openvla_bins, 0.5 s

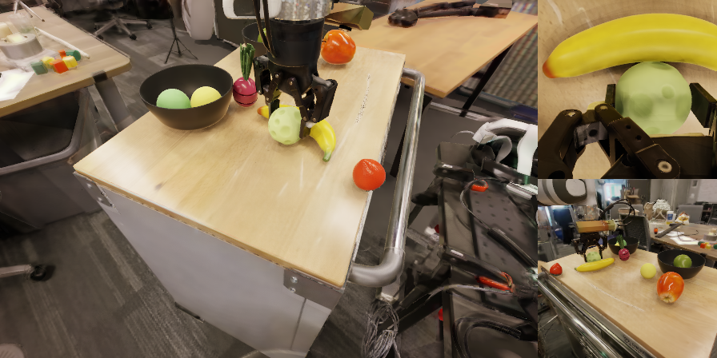R 33 -92 448, 0 68 73, 71 51 -48, 66. Camera 300, 0 -68 -73

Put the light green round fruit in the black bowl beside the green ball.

128 128 129 128 128 128 45
